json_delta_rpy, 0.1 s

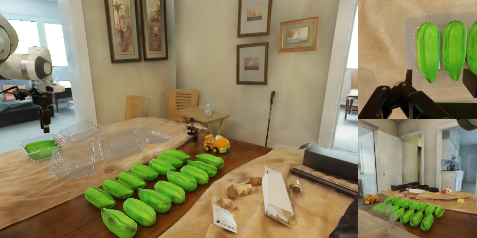R 382 651 136, -9 0 -100, 5 100 0, 72. Camera 201 -448 435, 64 72 -27, 75 -66 -2

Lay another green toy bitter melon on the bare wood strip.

{"arm": {"position": {"x": 0.0, "y": 0.4, "z": 0.0}}}
